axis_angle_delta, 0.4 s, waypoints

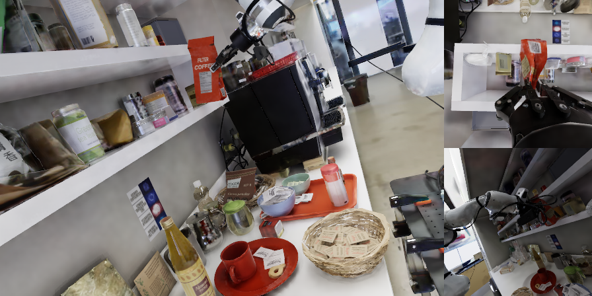R 629 -305 605, 93 1 -36, -2 100 -1, 18. Camera 253 757 551, 39 -90 -20, -88 -30 -37

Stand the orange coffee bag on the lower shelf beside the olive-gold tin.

position: 1.3 -0.7 1.8; rotation: 0.15 -0.68 0.72 2.1; gripper: 0.0
